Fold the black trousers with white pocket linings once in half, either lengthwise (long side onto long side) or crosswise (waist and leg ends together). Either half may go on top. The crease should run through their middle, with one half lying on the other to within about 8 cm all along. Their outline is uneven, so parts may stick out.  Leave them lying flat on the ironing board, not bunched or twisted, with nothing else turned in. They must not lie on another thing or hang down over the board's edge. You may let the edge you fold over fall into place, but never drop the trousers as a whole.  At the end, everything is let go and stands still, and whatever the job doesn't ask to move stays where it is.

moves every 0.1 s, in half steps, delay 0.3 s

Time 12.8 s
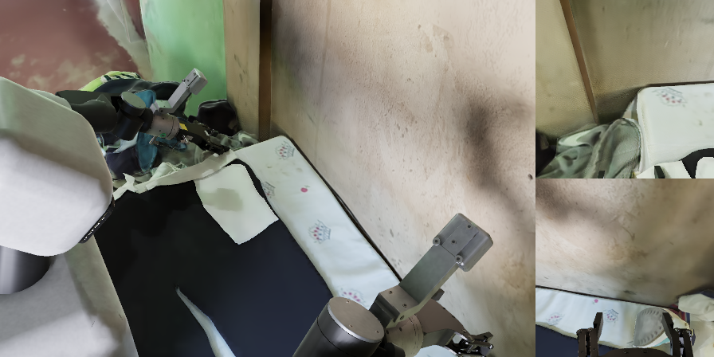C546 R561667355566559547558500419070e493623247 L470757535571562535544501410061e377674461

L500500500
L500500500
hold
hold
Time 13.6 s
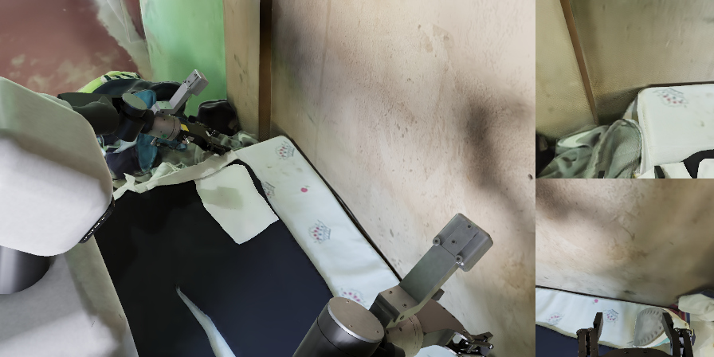C546 R561667355566559547558500419070e493623247 L471758535571561535544500410048e377675461

L497502501500500500485
L500500500500500500491
L500500500500500500491
L500500500500500500491
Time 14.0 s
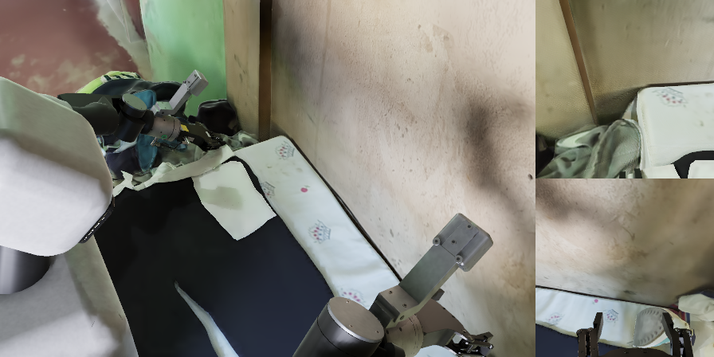C546 R561667355566559547558500419070e493623247 L471758535571561535544500410010e377675461

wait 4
L496486516
L490470534
L484448557
L482432573
L480412588
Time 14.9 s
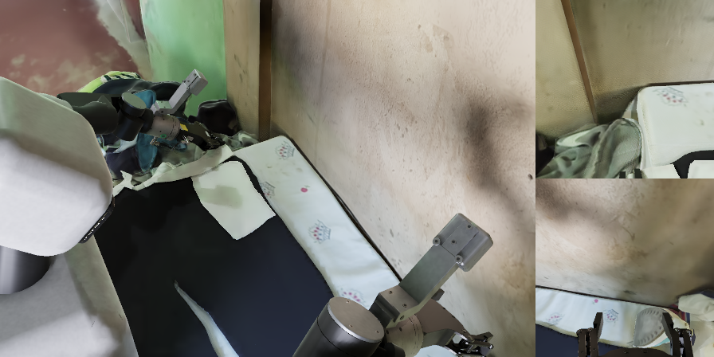C546 R561667355566559547558500419070e493623247 L470757537571562534544500410010e378675461

L478398596
L479380598
L481372595502496497491
L486362582503496495491
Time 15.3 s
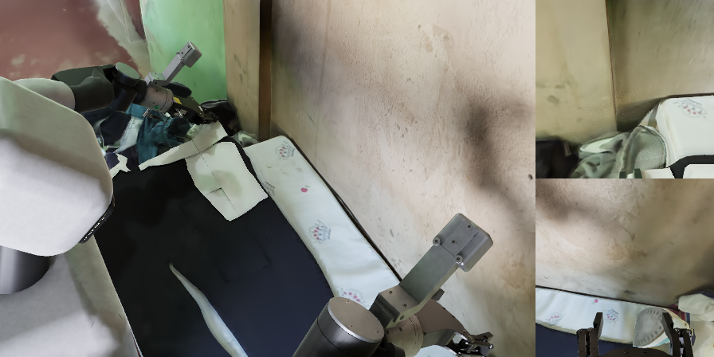C546 R561667355566559547558500419070e493623247 L465743552570563533543500410010e381672464

L493356570502496492491
L501350547501496494491
L510342531501496494491
L526350487503498495492
